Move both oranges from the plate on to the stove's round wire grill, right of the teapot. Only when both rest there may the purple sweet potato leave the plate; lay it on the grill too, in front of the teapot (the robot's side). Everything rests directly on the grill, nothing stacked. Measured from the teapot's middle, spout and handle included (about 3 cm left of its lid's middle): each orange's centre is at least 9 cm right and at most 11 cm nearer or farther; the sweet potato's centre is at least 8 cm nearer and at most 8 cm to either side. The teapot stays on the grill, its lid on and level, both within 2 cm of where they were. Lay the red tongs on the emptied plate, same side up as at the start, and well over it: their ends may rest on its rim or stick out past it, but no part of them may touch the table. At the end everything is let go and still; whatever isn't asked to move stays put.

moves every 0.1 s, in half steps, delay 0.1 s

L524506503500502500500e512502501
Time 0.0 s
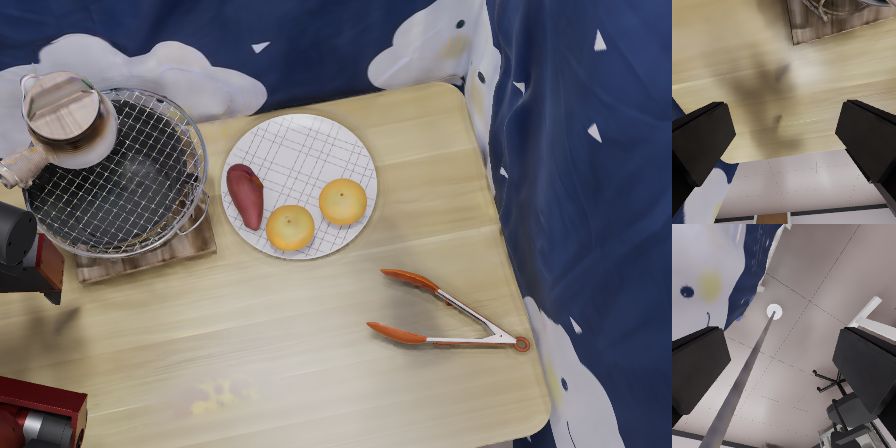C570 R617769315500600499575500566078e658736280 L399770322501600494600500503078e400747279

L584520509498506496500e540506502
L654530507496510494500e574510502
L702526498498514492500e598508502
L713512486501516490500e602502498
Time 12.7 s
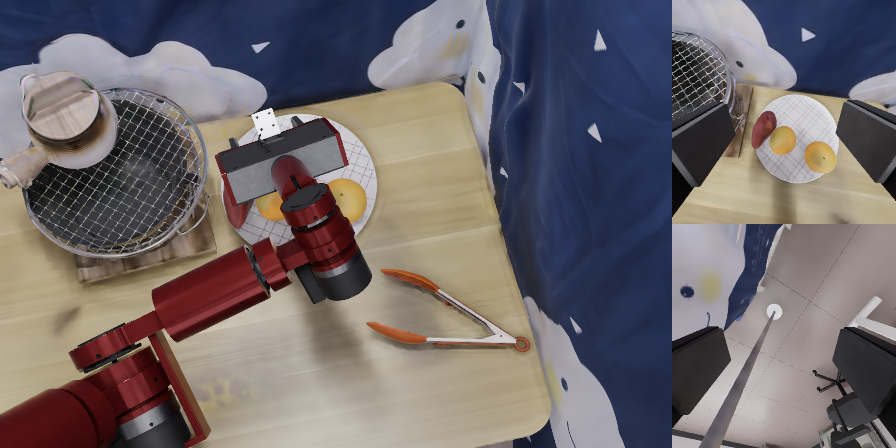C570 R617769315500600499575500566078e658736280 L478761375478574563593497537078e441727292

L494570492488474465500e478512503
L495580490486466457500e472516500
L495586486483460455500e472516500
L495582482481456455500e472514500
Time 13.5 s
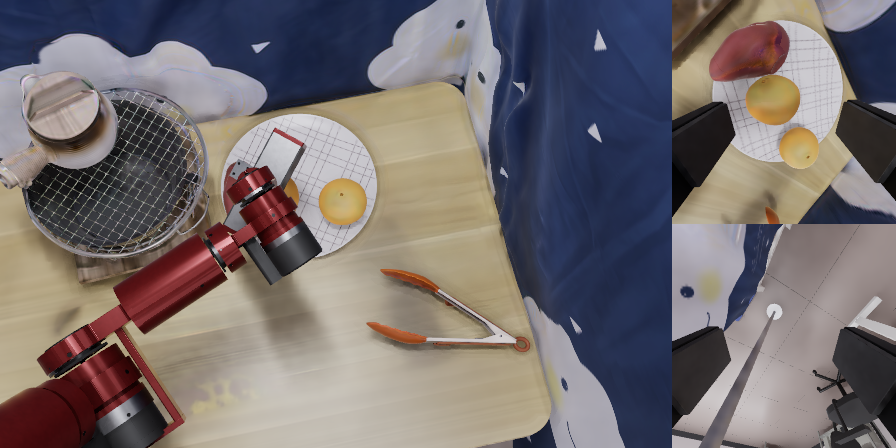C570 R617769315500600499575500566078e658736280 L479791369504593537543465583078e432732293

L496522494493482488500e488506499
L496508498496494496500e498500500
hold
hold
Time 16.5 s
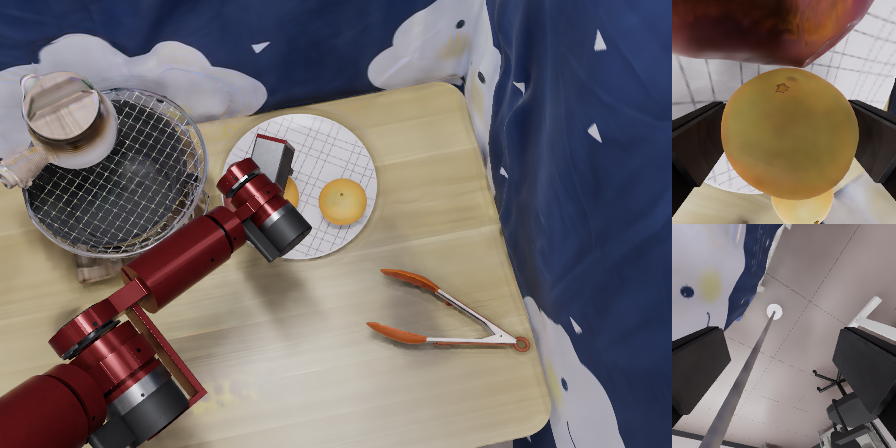C570 R617769315500600499575500566078e658736280 L479809372510595529525469592078e438723296

L500504502
L502504500
L502502500
L502502502
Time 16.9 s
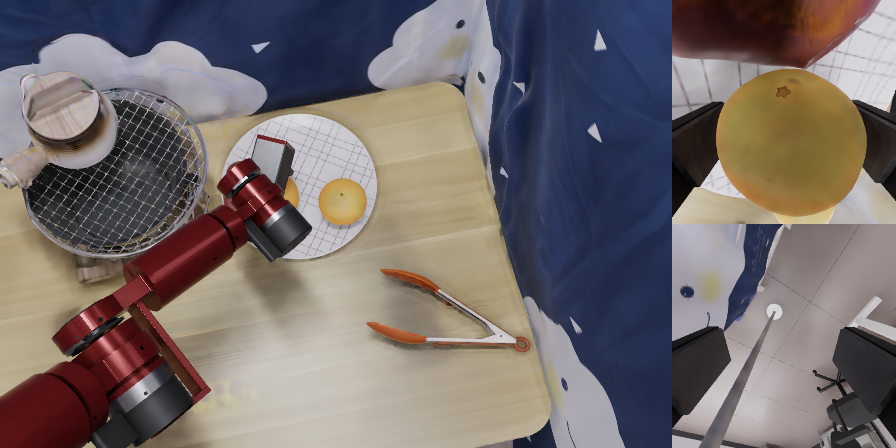C570 R617769315500600499575500566078e658736280 L479811372510595529525469592078e439720297

L502502502e512474509
hold
hold
hold
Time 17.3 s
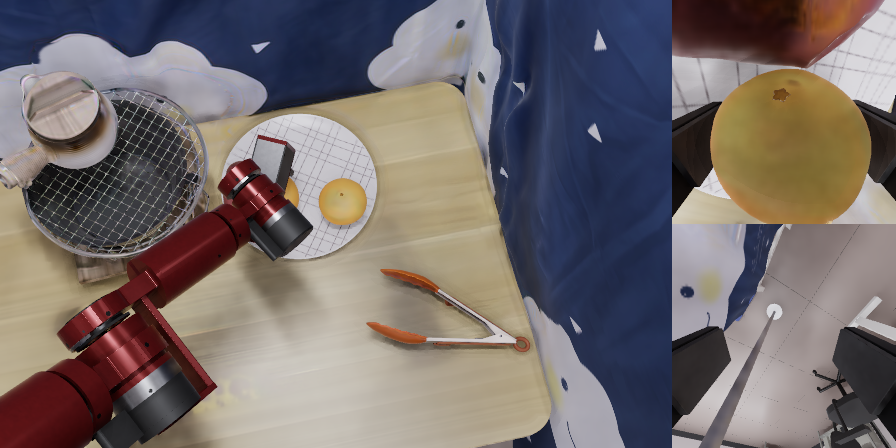C570 R617769315500600499575500566078e658736280 L479811373510595529525469592078e441718297

hold
hold
hold
L500500500500500500495
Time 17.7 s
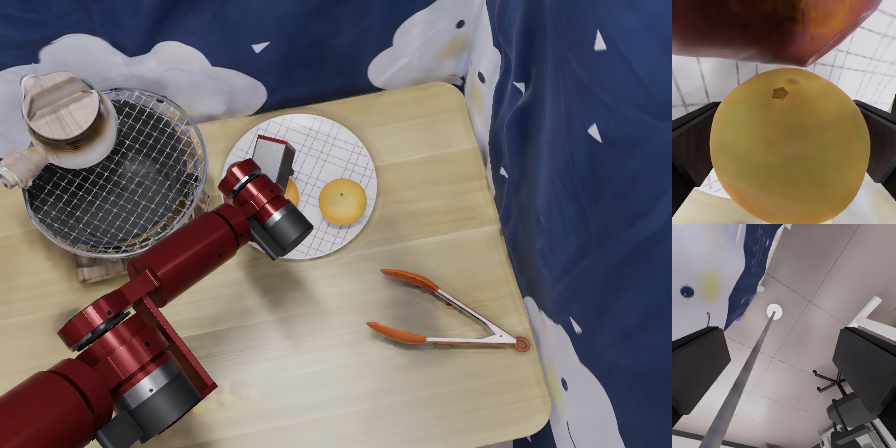C570 R617769315500600499575500566078e658736280 L479811373510595529525469592078e442717297

L500500500500500500495
L500500500500500500491
L500500500500500500491
L500500500500500500491
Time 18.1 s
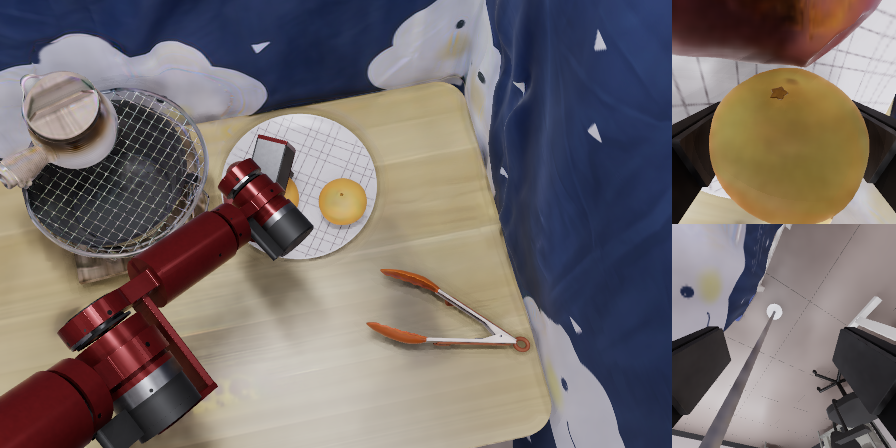C570 R617769315500600499575500566078e658736280 L479811373510595529525469592070e442717297

L500500500500500500491
L500500500500500500491
L500500500500500500495
L500500500500500500495
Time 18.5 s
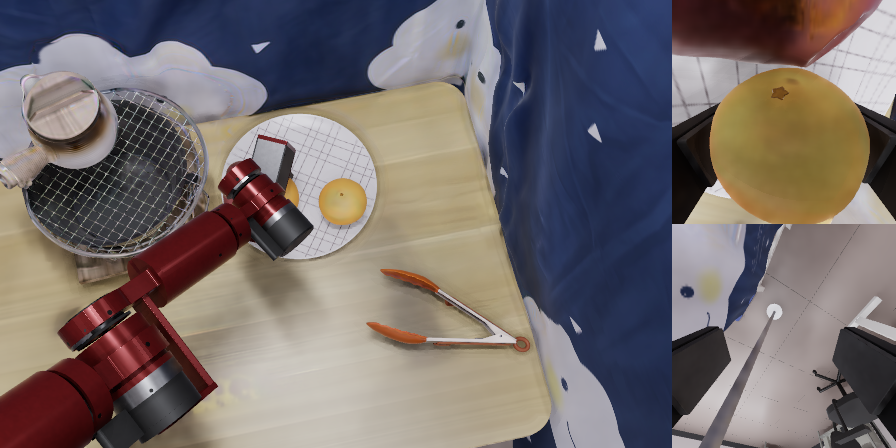C570 R617769315500600499575500566078e658736280 L479811373510595529525469592067e442717297

L500500500500500500495
L500500500500500500506
hold
hold
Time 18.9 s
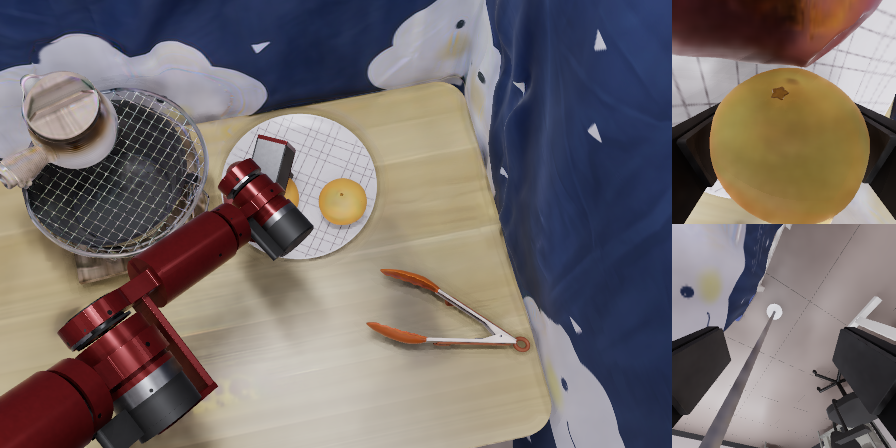C570 R617769315500600499575500566078e658736280 L479811373510595529525469592067e442717297

L500492504e500496502
L499468514502504504500e498492504
L497436526505506510500e496488506
L488406537507506514500e496486508
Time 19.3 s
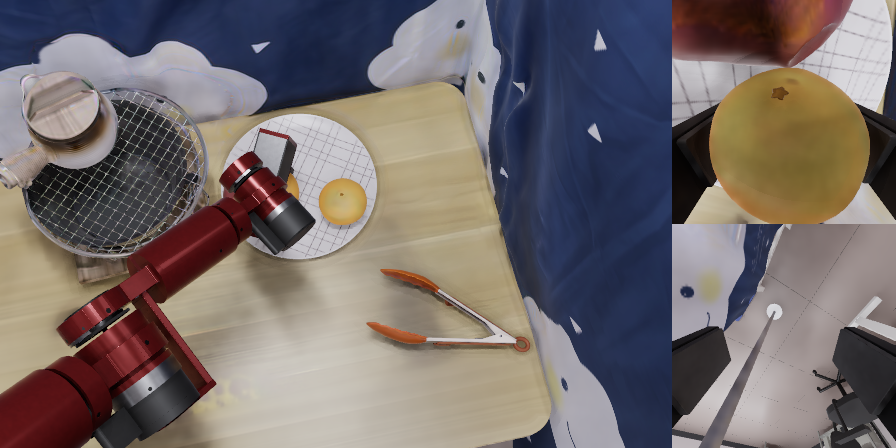C570 R617769315500600499575500566078e658736280 L479806374508595530528469591067e441715298

L481382543509504517500e495478510
L480362541511502517500e493478510
L470354536513500517500e489482509
L462354528513496517500e489480509
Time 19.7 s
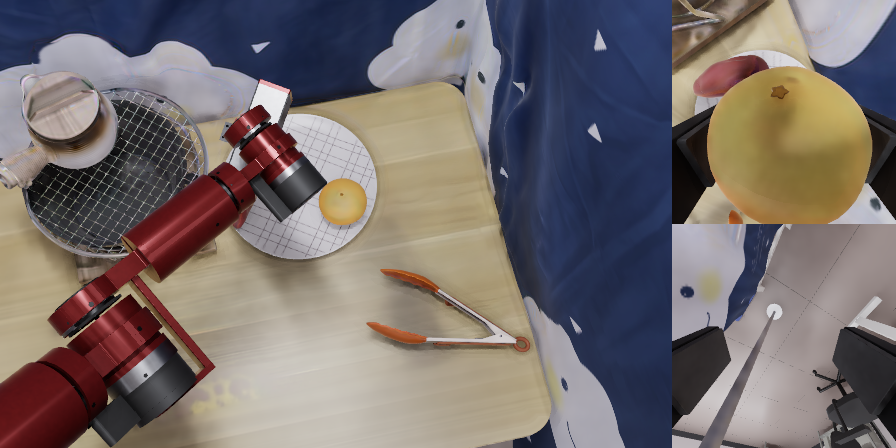C570 R617769315500600499575500566078e658736280 L475784381498594535534468588067e441712300

L459366518511494515500e491480510
L463382510511494511500e492484508
L470410502510496509500e494488506
L480448501504498504500e498492504
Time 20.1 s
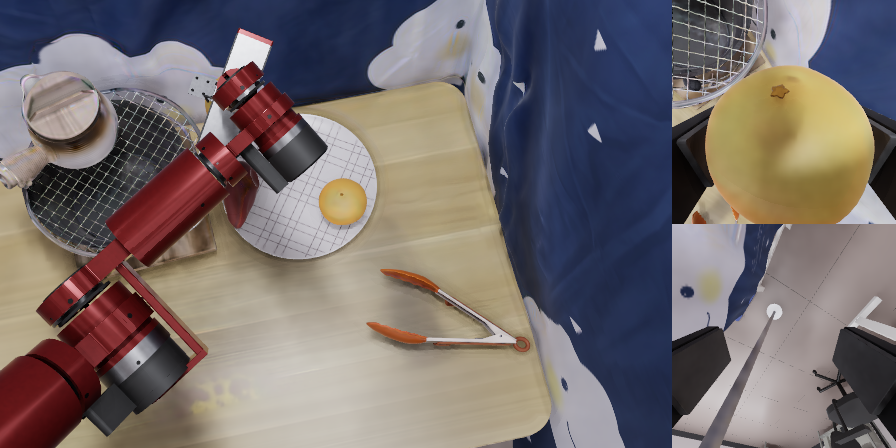C570 R617769315500600499575500566078e658736280 L467755385486590542535465587067e439707302

L492482502e500494502
hold
hold
hold
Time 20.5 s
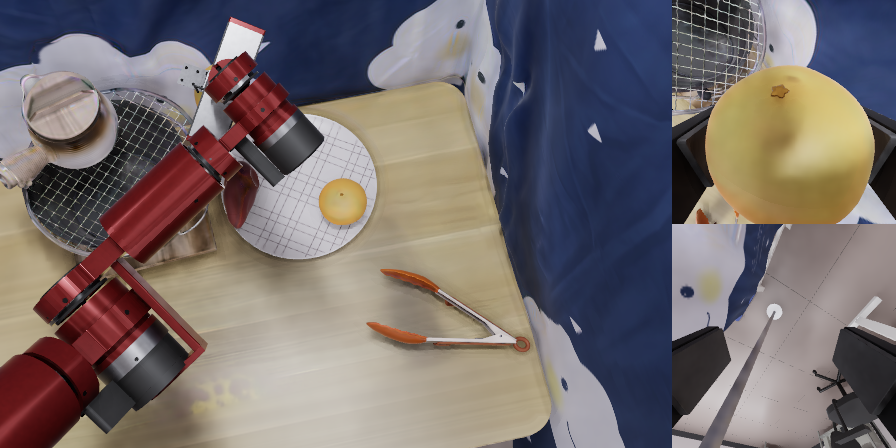C570 R617769315500600499575500566078e658736280 L464748385483588544535464587067e438707302

hold
L484512503501500510500e496508500
L443540511504508534500e486528499
L401570514507516558500e472552496
L383584509504524574500e462566492
L394582502499528578500e465566486
